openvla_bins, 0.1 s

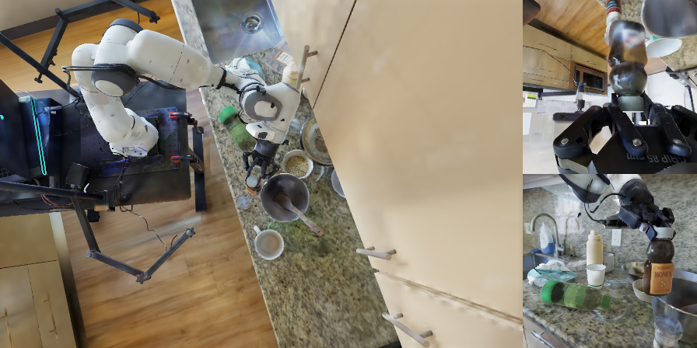R -29 24 1099, -36 84 41, 90 43 -10, 38. Camera 1372, -1 -18 -98

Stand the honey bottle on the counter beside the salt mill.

126 127 128 128 129 129 1
